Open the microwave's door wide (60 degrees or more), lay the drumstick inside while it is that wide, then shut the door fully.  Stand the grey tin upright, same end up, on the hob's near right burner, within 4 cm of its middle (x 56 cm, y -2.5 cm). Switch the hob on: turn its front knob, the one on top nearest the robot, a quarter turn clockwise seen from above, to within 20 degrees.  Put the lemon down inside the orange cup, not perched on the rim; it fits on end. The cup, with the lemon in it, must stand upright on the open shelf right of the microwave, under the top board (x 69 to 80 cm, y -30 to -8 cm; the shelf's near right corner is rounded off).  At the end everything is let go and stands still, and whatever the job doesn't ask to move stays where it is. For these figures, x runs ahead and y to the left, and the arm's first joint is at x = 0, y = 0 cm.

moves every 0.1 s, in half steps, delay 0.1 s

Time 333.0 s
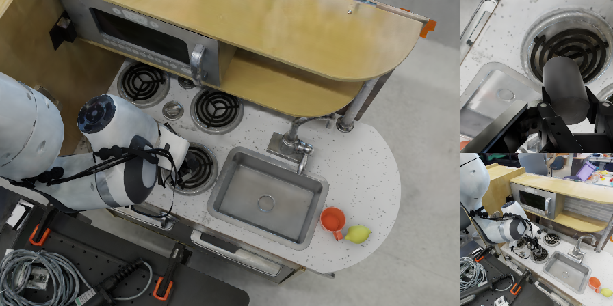C570 R478751333532595508470502595037e418599282

R501528527505494497490
R501530527504494499490
R502532525504494499490
R502532525506496500490
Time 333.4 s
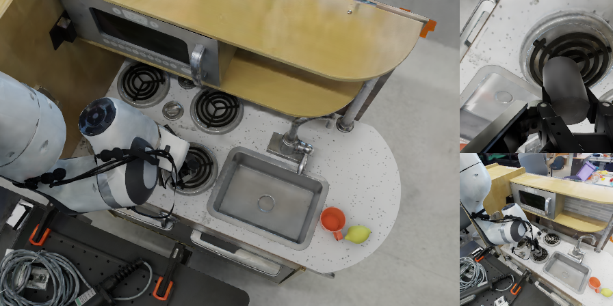C570 R478753333532594508469503595037e418601283

R502528525506496500490
R500522525506496500490
R499516527506498500490
R499514527506498500490
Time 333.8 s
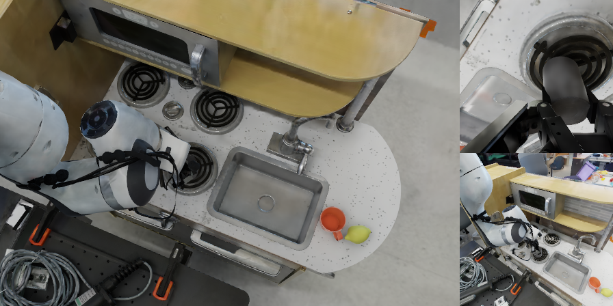C570 R478755333532594508468503595037e418603284

R500512525506498500490
R500512525506498500490
R500514518
R499512512
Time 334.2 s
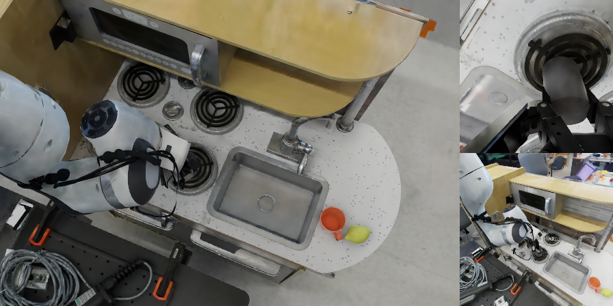C570 R478756335533594510467502594037e418604285

R498508508
R499502504
hold
hold
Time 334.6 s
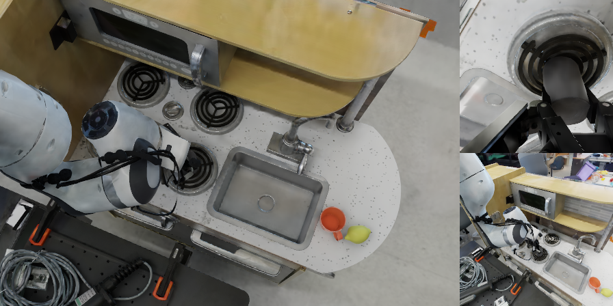C570 R478757337533594511467500594037e418606285

hold
hold
R501498496
R501498496
R501498496
R501498496
R501498496
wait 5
R499498498500500502528
